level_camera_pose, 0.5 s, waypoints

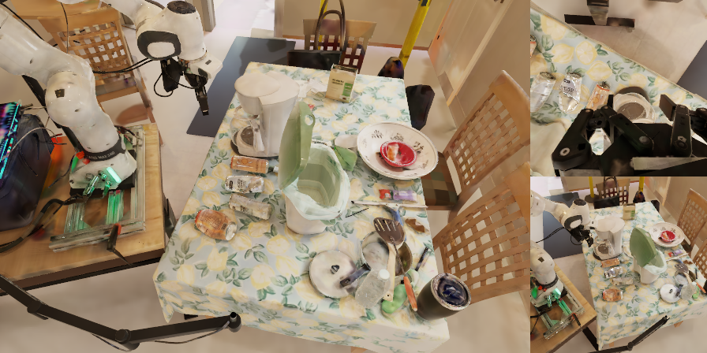R -212 643 863, 0 99 12, -28 -12 95, 72. Camera 932, 1 77 64, 100 -1 0
R447661466500599512472488595072

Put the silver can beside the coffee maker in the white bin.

R464703436507600502497498600072
